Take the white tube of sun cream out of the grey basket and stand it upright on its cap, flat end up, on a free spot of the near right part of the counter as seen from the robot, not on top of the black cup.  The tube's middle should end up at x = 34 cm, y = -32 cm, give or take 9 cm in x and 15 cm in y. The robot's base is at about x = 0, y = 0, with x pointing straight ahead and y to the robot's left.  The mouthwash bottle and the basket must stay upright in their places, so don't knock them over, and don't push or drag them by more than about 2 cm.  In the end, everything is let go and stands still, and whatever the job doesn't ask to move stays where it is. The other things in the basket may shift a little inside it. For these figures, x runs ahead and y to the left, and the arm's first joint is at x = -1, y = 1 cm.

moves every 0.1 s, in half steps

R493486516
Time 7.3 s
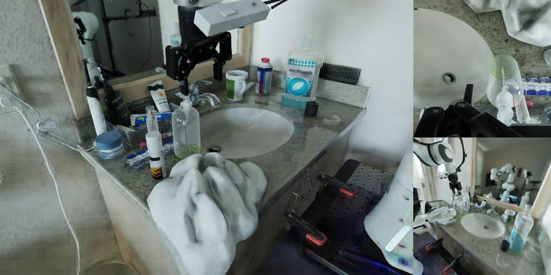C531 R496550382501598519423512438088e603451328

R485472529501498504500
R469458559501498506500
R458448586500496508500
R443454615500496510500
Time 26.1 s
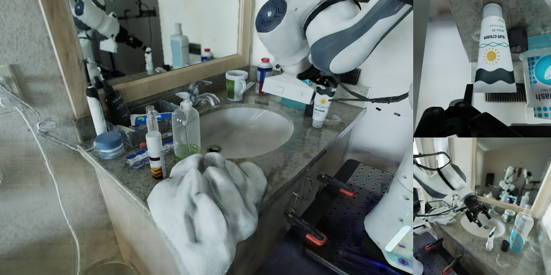C531 R581565432558560556431500572087e604452323

R493466465495502495500
R506486476493502495500
R508496480491504496500
R507500482491504498500
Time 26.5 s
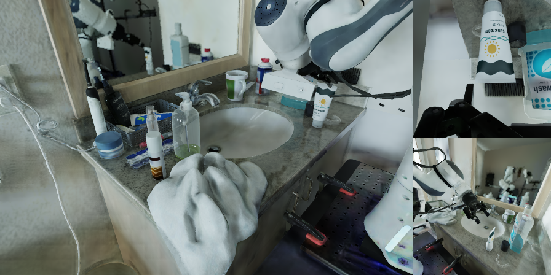C531 R580561429558559556430500572087e607453318

R505498483491504498500
R502496487493502497500
R499494494
R498494498
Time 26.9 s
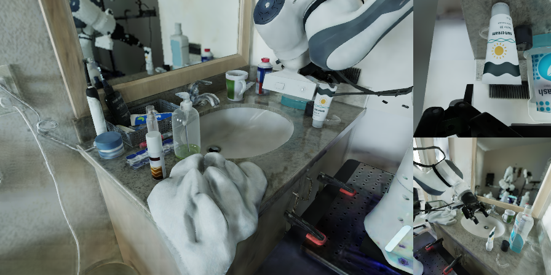C531 R580561427559560554431503573087e607454318

R498496502
hold
hold
hold
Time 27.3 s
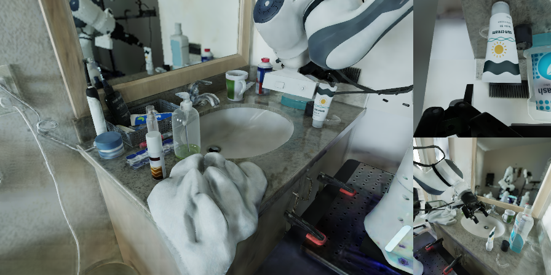C531 R580560427559560554431503572087e607454317

hold
hold
hold
hold
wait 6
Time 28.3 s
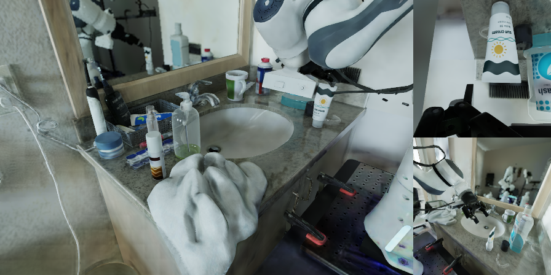C531 R580560427559560553431503573087e607454318

hold
hold
hold
hold
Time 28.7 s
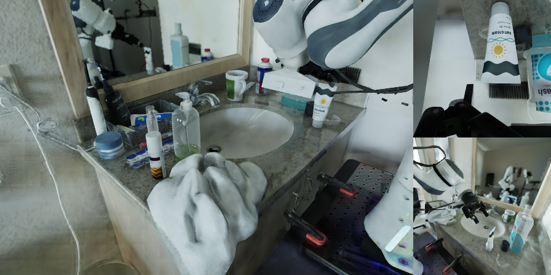C531 R580560427559560553431503573087e607453318

hold
hold
hold
hold
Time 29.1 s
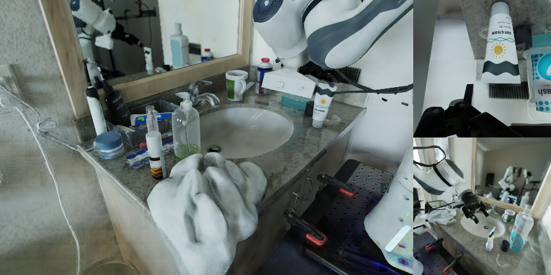C531 R580560427559560553431503573087e607453318

done
